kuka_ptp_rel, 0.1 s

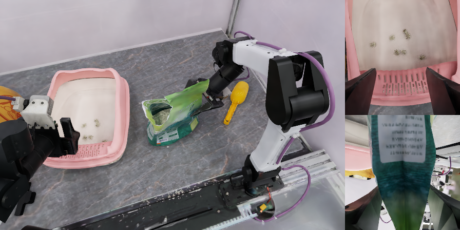R joints -3 98 69 -68 -41 64, 272 -181 146, -5 67 -74, -94 -28 -19, 64. L joints -27 44 35 -19 -7 -3, 259 197 189, 84 -29 -46, -33 -95 0, 70. Camera -119 -2 745, 52 -16 -84, -30 -95 0

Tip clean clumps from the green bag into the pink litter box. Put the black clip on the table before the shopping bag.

R: PTP_REL {A1 0.00, A2 -0.08, A3 -0.04, A4 -0.01, A5 0.02, A6 0.05}
R: GRIP(25.3)
L: PTP_REL {A1 0.02, A2 0.05, A3 0.01, A4 0.01, A5 0.02, A6 0.00}
L: GRIP(70.4)
